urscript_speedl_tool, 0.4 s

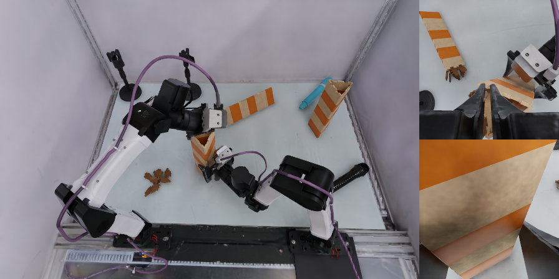R -42 869 458, -66 4 75, 75 -1 66, 73. L -20 648 448, 77 59 23, 0 37 -93, 4. Camera 963, -4 85 53, 100 4 0

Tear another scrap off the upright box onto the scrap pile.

speedl(in_tool([0.000, 0.000, 0.000, 0.00, 0.00, 0.00]), a=5) # right
rq_move(56) # right
speedl(in_tool([-0.003, 0.001, 0.000, -0.01, -0.01, 0.01]), a=5) # left
rq_move(255) # left
